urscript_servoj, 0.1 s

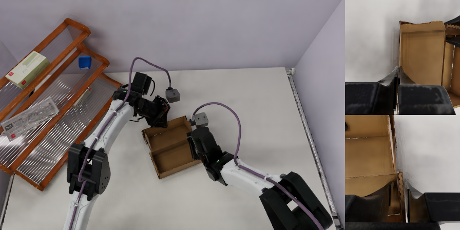R joints 32 108 55 10 14 9, 398 -103 21, 73 16 -67, 25 -97 5, 27. L joints -22 150 135 -53 41 34, 477 11 39, 2 -72 -70, -90 -32 31, 2. Camera 58 13 918, 46 -3 -89, -4 -100 1
servoj([0.5503, 1.8912, 0.9552, 0.1672, 0.2488, 0.1633]) # right
rq_move(177) # right
servoj([-0.3776, 2.6123, 2.3499, -0.9327, 0.7110, 0.5864]) # left
rq_move(251) # left

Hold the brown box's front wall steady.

rq_move(173) # right
servoj([-0.3924, 2.5118, 2.2559, -0.8668, 0.6309, 0.6021]) # left
rq_move(255) # left
